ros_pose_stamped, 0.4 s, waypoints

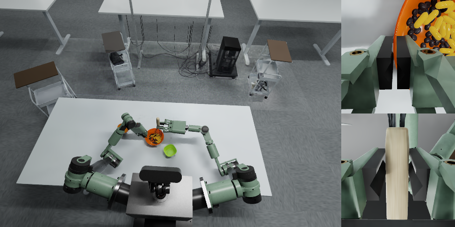R 461 60 255, 9 99 -7, -100 9 -1, 21. L 464 183 61, 6 -29 -96, 0 -96 29, 3. Camera -187 -33 1391, 55 1 -83, 5 -100 2
right_pose: {position: {x: 0.4610, y: 0.0603, z: 0.2548}, orientation: {x: -0.496, y: 0.537, z: 0.458, w: 0.506}}
right_gripper: {position: 0.0209}
left_pose: {position: {x: 0.4644, y: 0.1829, z: 0.0606}, orientation: {x: 0.989, y: 0.002, z: 0.030, w: 0.145}}
left_gripper: {position: 0.0032}

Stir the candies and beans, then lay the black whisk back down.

right_pose: {position: {x: 0.4389, y: 0.0377, z: 0.2732}, orientation: {x: -0.639, y: 0.509, z: 0.289, w: 0.499}}
right_gripper: {position: 0.0000}
left_pose: {position: {x: 0.4644, y: 0.1829, z: 0.0606}, orientation: {x: 0.989, y: 0.003, z: 0.030, w: 0.145}}
left_gripper: {position: 0.0000}
